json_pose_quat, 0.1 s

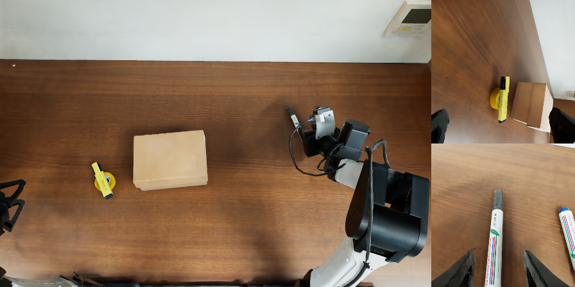R 467 -313 44, 79 25 -56, 31 -95 1, 43. L 235 446 124, 79 -36 -49, 34 -41 85, 85. Camera 44 -31 835, 43 0 -90, 1 -100 1
{"right": {"position": [0.467, -0.313, 0.044], "rotation": [0.069, -0.872, -0.140, -0.463], "gripper": 0.043}, "left": {"position": [0.235, 0.446, 0.124], "rotation": [0.387, 0.776, 0.380, 0.321], "gripper": 0.085}}

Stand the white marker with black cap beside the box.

{"right": {"position": [0.478, -0.309, 0.030], "rotation": [0.070, -0.876, -0.131, -0.458], "gripper": 0.044}, "left": {"rotation": [0.387, 0.776, 0.380, 0.322]}}
